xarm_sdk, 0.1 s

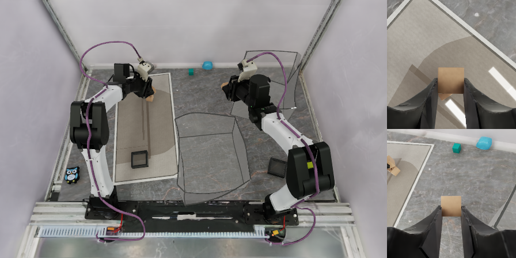R 451 -133 214, 84 48 -27, 44 -88 -20, 24. L 536 210 77, 61 -53 -59, -65 -76 1, 29. Camera -167 -24 966, 49 2 -87, 3 -100 -1
right.set_servo_cartesian([450.6, -133.2, 214.3, -142.8, -70.3, -9.1])
right.set_gripper_position(234)
left.set_servo_cartesian([536.0, 210.5, 76.8, 179.0, -53.9, -40.0])
left.set_gripper_position(292)

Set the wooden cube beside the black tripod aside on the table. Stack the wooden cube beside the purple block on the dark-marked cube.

right.set_servo_cartesian([485.7, -107.1, 194.4, -158.0, -70.3, 8.8])
right.set_gripper_position(0)
left.set_servo_cartesian([533.9, 221.2, 66.0, 178.7, -53.7, -37.7])
left.set_gripper_position(0)
